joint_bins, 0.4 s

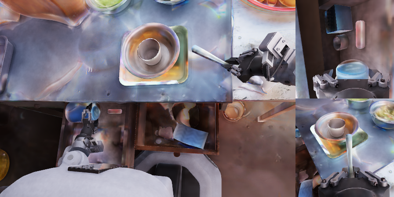R joints -7 2 -41 112 55 -25 -39, 419 -247 367, 35 57 -74, 85 -53 0, 13. L joints 102 -63 -21 -104 66 24 3, 313 318 96, 78 14 -61, -61 0 -79, 89. Camera 152 -203 1059, 22 26 -94, 6 -97 -25

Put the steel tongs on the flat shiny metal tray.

128 128 128 128 128 128 128 0 144 130 125 115 128 131 125 255
